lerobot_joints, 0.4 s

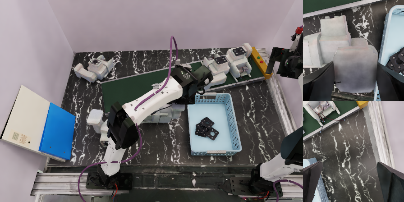R joints -13 91 96 -51 -1 1, 399 -395 262, 68 -16 -72, -23 -97 0, 89. L joints -52 116 117 -78 -30 -51, 304 19 182, 52 16 -84, 10 -99 -12, 60. Camera -182 65 968, 52 7 -85, 5 -100 -5
{"right_j1.pos": -13.1, "right_j2.pos": 91.0, "right_j3.pos": 96.1, "right_j4.pos": -51.2, "right_j5.pos": -0.6, "right_j6.pos": 0.8, "right_grip.pos": 97, "left_j1.pos": -51.8, "left_j2.pos": 116.0, "left_j3.pos": 117.2, "left_j4.pos": -78.3, "left_j5.pos": -30.4, "left_j6.pos": -51.3, "left_grip.pos": 65}

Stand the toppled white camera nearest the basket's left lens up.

{"right_j1.pos": -13.1, "right_j2.pos": 91.0, "right_j3.pos": 96.1, "right_j4.pos": -51.2, "right_j5.pos": -0.6, "right_j6.pos": 0.8, "right_grip.pos": 97, "left_j1.pos": -51.7, "left_j2.pos": 115.4, "left_j3.pos": 117.0, "left_j4.pos": -77.9, "left_j5.pos": -30.4, "left_j6.pos": -51.0, "left_grip.pos": 20}
